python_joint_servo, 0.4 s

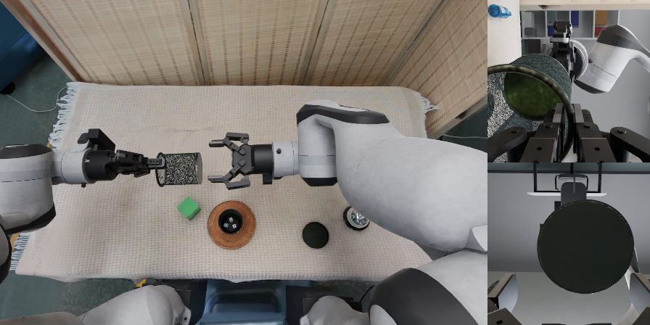R joints 38 7 -22 -145 100 96 -18, 380 107 263, -8 100 -4, -100 -8 -2, 85. L joints 30 4 8 -145 -61 75 18, 358 235 282, 10 -99 -3, 0 -3 100, 6. Camera 133 3 876, 37 3 -93, 6 -100 -1
right.servo_j([0.666, 0.120, -0.383, -2.535, 1.753, 1.670, -0.310])
right.gripper.move(0.085)
left.servo_j([0.531, 0.069, 0.142, -2.527, -1.059, 1.310, 0.320])
left.gripper.move(0.006)

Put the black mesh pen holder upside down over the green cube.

right.servo_j([0.667, 0.104, -0.383, -2.537, 1.746, 1.629, -0.279])
left.gripper.move(0.000)
